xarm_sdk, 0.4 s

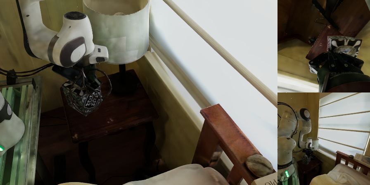R 294 181 -68, 0 2 -100, -68 73 1, 4. Camera 336 -569 682, 14 68 -72, 98 -21 0
arm.set_servo_cartesian([294.0, 180.6, -67.8, 179.2, 0.9, -136.9])
arm.set_gripper_position(36)

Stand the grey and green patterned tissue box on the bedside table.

arm.set_servo_cartesian([308.5, 185.9, -157.6, 179.9, 0.1, -137.5])
arm.set_gripper_position(4)
